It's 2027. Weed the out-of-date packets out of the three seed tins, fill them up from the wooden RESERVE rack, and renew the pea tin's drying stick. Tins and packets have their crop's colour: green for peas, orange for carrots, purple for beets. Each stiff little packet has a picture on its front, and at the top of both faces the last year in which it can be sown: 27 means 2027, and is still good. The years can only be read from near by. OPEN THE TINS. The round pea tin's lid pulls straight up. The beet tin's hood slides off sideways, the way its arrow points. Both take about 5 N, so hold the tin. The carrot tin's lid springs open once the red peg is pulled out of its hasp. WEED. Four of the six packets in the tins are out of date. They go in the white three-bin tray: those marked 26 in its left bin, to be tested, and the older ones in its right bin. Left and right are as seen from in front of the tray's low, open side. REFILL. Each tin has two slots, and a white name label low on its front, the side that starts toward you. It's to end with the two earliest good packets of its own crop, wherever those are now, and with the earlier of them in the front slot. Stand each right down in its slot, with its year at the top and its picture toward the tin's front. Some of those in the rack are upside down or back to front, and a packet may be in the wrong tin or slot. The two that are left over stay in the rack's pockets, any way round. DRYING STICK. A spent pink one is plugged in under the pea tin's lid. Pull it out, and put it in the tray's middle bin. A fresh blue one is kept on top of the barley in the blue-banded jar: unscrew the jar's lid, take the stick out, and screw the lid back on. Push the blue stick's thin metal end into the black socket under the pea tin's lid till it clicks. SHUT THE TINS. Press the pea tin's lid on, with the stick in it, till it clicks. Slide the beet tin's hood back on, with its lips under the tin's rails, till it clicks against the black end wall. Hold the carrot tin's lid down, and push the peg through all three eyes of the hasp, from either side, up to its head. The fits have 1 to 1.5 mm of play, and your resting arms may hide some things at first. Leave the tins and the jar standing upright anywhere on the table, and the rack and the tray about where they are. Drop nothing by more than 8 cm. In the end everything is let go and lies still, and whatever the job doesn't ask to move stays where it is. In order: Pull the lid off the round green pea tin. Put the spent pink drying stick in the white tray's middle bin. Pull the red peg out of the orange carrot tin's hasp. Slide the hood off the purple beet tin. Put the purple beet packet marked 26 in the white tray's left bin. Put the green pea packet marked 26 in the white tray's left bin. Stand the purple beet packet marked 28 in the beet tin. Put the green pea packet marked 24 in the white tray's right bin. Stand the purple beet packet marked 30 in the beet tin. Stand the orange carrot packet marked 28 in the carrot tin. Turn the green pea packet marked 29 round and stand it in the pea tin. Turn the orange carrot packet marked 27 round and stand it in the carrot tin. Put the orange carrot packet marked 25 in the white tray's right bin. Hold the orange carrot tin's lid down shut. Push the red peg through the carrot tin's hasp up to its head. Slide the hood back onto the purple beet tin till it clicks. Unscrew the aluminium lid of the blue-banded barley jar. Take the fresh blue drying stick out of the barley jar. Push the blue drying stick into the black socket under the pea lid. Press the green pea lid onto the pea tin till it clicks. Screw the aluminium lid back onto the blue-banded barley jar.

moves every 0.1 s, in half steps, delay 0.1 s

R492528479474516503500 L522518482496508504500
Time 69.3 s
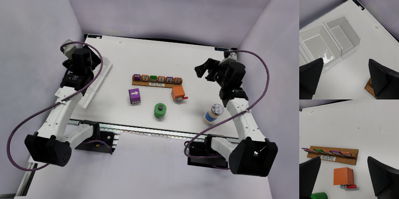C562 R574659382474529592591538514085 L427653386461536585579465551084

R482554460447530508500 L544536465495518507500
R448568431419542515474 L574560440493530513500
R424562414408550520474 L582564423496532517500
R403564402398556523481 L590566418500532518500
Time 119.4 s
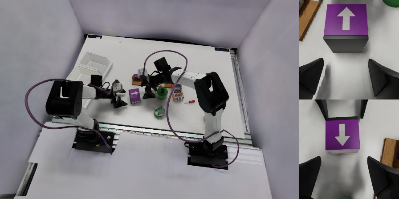C562 R494701371416552485484501599084 L473712366591538518519501402082

R482486484502492514500 L502498496
R482486484501492512500
R484486484499492510500
R487484487499494508500
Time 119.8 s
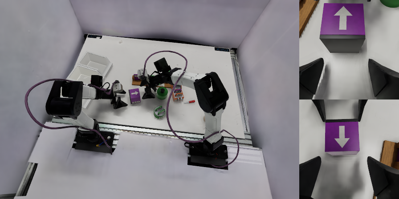C562 R493701370415549484482500598084 L473712365591538517519499402082

R491486493501496506500
R498490498 L500498504
R500494500 L500498504
R502496500 L500498504
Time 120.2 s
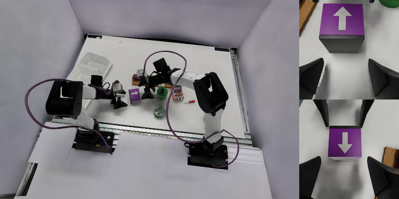C562 R491700369413547482480500598084 L473712365591538517519499402082

L498498504
L500498504
R502498502
R502496502 L500498504
R502496502
R502496502 L500498504
R502496502
R502498500
R502496502
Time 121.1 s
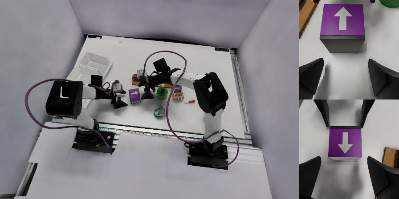C562 R491700369413547482480500598084 L473712365591538517519500402082

hold
hold
hold
hold
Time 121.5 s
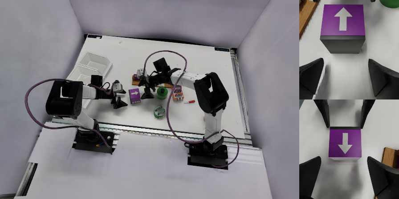C562 R491699369413547482480499598084 L473712365591538517519500402082

hold
R496508502 L500500502
R490514503 L502500504498498500500
R484518504 L505500506
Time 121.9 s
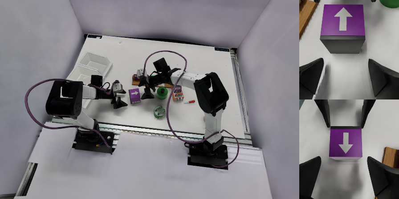C562 R491699369413547482480500598084 L473712365591538517518500402082

R478524504500502500500 L507500507498496500500
R474530505 L505500508
R473536507500504500500 L505502508496494500500
R475544509 L503506508496492502500
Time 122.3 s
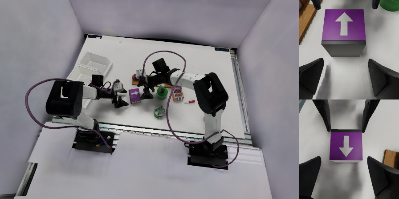C562 R489699368413546482479499598084 L475711366591537517518500402082

R477552507 L505508506496494502500
R478556502 L504510504496494504500
R478558498 L502514504496494504500
R479558496498500496500 L502516504497494506500
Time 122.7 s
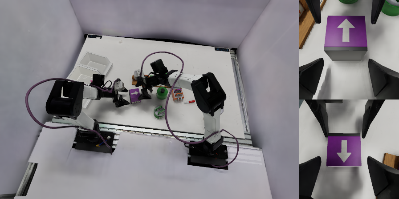C562 R486701368413546483480498598084 L477709367592535517518500402082

R481556496 L500518504497494506500
R488550499 L506520503499496506500
R492542503 L508522503499496506500
R494538505 L508528503499496506500
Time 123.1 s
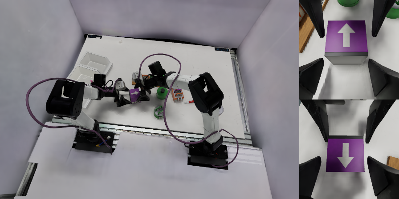C562 R485703367413546482479498598084 L479709368592535517517501402082

R494538503 L506532503499496506500
R494538503 L500536504497494506500
R496538502 L498540500497494506500
R496536502 L494534501497494506500
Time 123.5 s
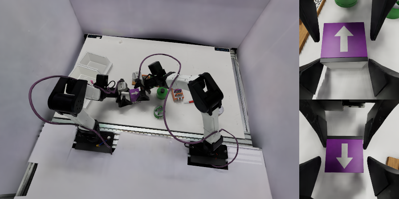C562 R484705368413546483479498598084 L481712367592535515516501401082

R498524500 L492526501497494506500
R498508500 L492518503499494506500
R498496500 L492518503499494506500
R498494500 L492518503497494506500
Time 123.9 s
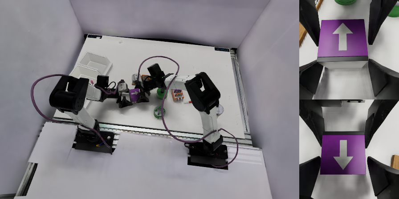C562 R484709368414547483480500598084 L481713367593535515516501401082

R500496500 L492518501497494506500
R500496500 L492518499497494506500
R500496500 L494514499496496504500
R500496500 L496508498
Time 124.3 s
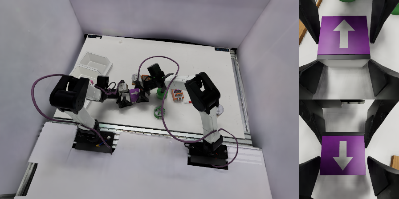C562 R484709368414547483480500598084 L480715367591537517518500402082

R500496500
R500496500
R500496500
hold
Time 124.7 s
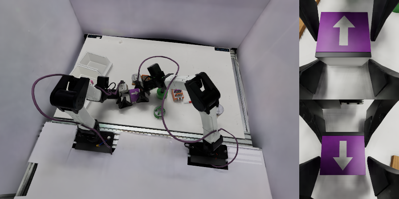C562 R484709368414547483480500598084 L480715367591538517519499402082

R500496500
R500496500
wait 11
R500496500500500500460 L502498502502500500460
R500496500500500500460 L502498502502500500460
R500496500500500502460 L502498502502500500460
R500496500500500502460 L500498502502500500460
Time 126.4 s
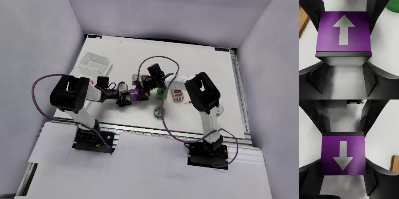C562 R484709368414547482480500598062 L480715367591538517519499402062

R500496500500500502460 L500498502502500500460
R500496500500500502460 L500498502502500500460
R526496503502496504490
R553496506505492506490
R577498510504492504490
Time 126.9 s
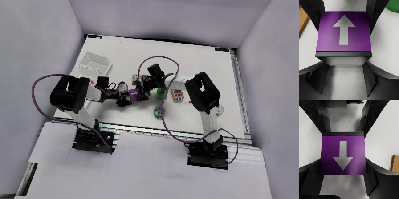C562 R485709367414547482479499598062 L480715367591538517518500402062

R596500514502494502490
R609504520500498498490 L494502501
R619510525495506494490 L487510495492496503490
R607518523491510491490 L481518494489492505490
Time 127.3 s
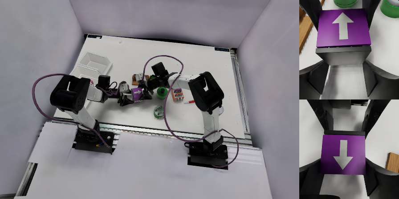C562 R491706368412543479475495597062 L483712368593534515514505401062

R589524519491512489490 L477524496487490507490
R537512504497502494490 L487516495492494505490
R507506489 L495510494
R503504488 L498504498
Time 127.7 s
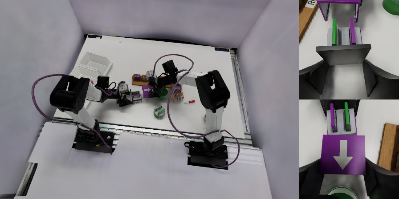C562 R503708373413546484482500598062 L481714367591537517518500402062

R501502490 L498504498
R501502494 L498504498
R500500496 L498504498
L498504498
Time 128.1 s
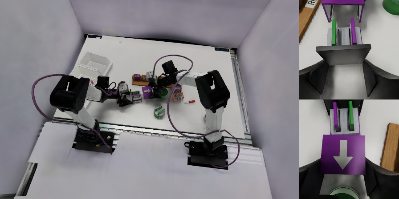C562 R503708372414547482480500598062 L481714367591537517518500402062

L498504498
L498504498
L498504498
L498504498
L498504498
L498504498
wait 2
L500502500498500502522
L500502500498500502522
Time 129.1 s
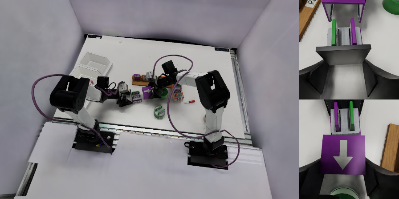C562 R503708371414547482480500598062 L481714367591537517519500402062

L500502500498500500521
L502496504
R513480487 L479474490500504498500
R525458471498500498490 L451454477496506500500
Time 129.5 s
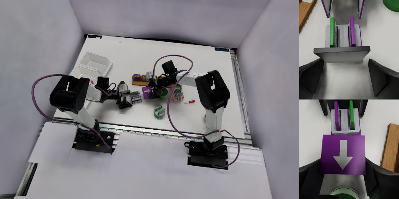C562 R503708371414547482480500598062 L480716366590539517519499402083

R537420454 L445434474490502501500
R543392449502500500490 L459414478486500500500
R526412439500504498490 L482398480482496502500
R506446427493508493490 L490390483477490509500
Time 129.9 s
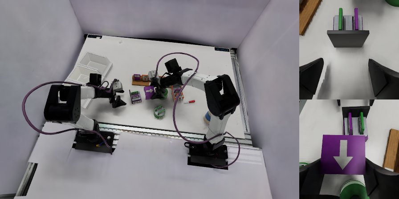C562 R507692364413546484479496598062 L470707365588544520524496403083

R462508426491512493490 L494372497483488510500
R418546428492512497490 L493366507489486511500
R401572440496508502490 L496386504491490507500
R401574460501506506490 L502408500492492505500
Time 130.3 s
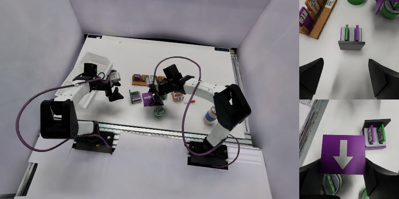C562 R500695347415549481479502598062 L468688368584549525529498404083

R416566487505508510490 L505442493492496501500
R429566498503508508490 L507464493494498499500
R444556502503508508490 L508474497
R451544507505506508490 L508474501
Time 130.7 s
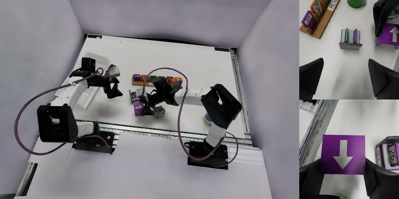C562 R490705341414548480478501598062 L468685366582552523531494405083

R459540510505504508490 L509472505
R467542510505502506490 L509470507
R479552508500504502490 L507472507506500497500
R489558505 L507478507
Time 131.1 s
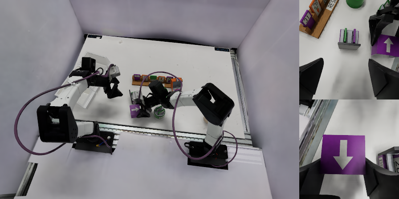C562 R486709341413546481478499598062 L468683367583551524531494405083

R493548507 L504488504
R495534507 L502496502
R491520511
R491516511
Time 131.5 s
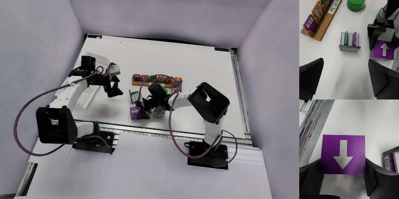C562 R486713340413546481479500598062 L469681367583551524531495405083

R493518509
R493520509
R495518507
R496510504
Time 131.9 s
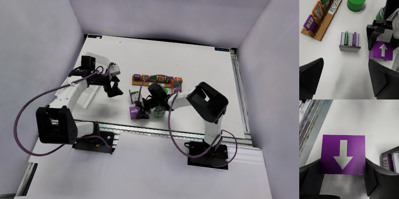C562 R485715341413546482480500598062 L469681367583551524531495405083

R496500504
R496498502
hold
hold
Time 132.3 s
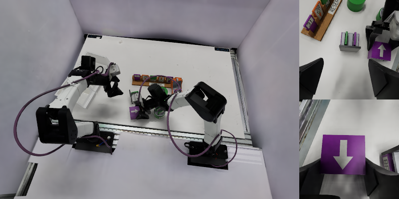C562 R485715341413546483480499598062 L469681367583551524531495405083

hold
hold
R500498500500498500523
R500498500500498500523
R500498500500498500522
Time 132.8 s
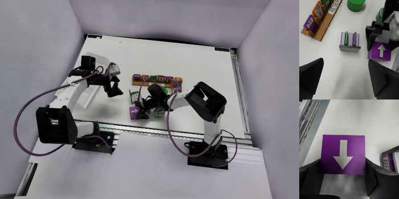C562 R485715341413546483480499598082 L469681367583551524531495405083

hold
R534474500495498494500
R568450499491498491500
R587436509488508483500
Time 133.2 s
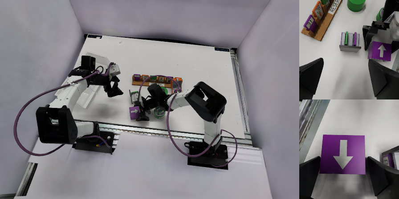C562 R487715341414548481480502598084 L469681367583551524531495405083

R593424520490518479500
R612438530477548458500
R633462540465574437500
R653464556462598430500 L499522510493488531460
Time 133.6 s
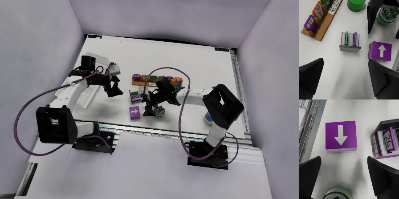C562 R499703347418557492496508600084 L469681367583551524531495405083

R664460565462612430500 L496546521488474560460
R670460562467620437500 L520554514485478580460
R671464556472624445500 L531558509483482586476
R671470554479626452500 L541550504483490580481
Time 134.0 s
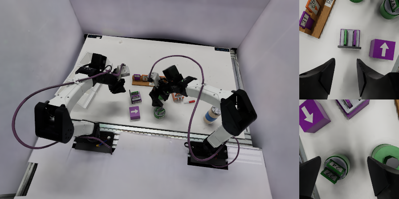C562 R518695359441578521549515586084 L477685367567571520529500404030

R669468552486626459500 L544546497484494572491
R656470551494618466500 L535548492484496560500
R646472549503608474500 L527550487487498548500
R619484539508584481500 L503554492492494533500
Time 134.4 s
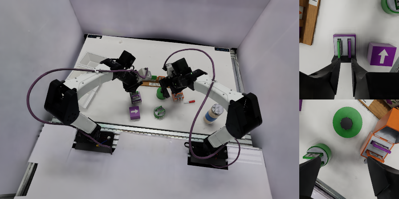C562 R538692368471587540588507547084 L489692366546588510521500402021

R594494534511566487500 L487556495496490523500
R563516521507542491500 L478540500500488516500
R543536511505528493500 L478530500501490512500
R531536505504518496500 L478526498499490512500
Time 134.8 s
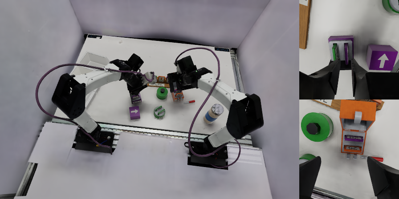C562 R547693371485587547597502526084 L490696367542591509521500402021

R525526503504512496500 L477524496499490510500
R521510508504510496500 L477524494497492510500
R521506508504510496500 L477524494497492510500
R523508506504510496500 L479520494497492510500
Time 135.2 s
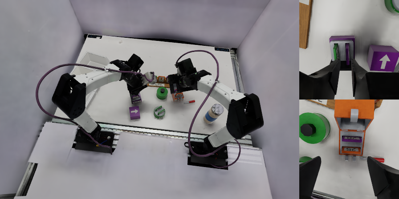C562 R548695371486587548597502524084 L489697366540591510522501402021

R523508504502510496500 L485512496499494508500
R520508502502508496500 L492506497
R512506501502504496500 L496502498
R506502499
